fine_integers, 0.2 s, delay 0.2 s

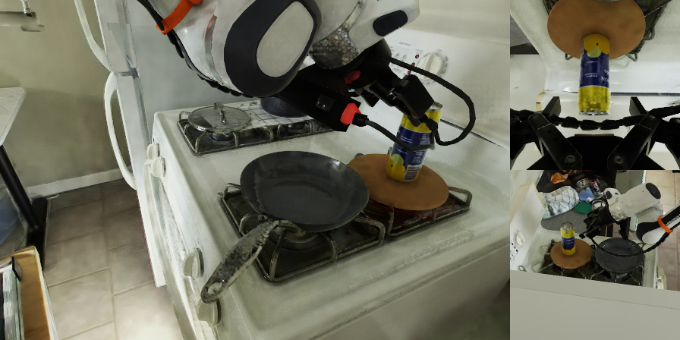R 681 -138 189, 75 -16 -65, 20 98 -1, 84. Camera 226 -367 353, 51 67 -53, 81 -59 3
68142,-13824,18857,2193,22682,-1153,8389

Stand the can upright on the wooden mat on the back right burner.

67939,-13817,18953,2187,22692,-1138,8420
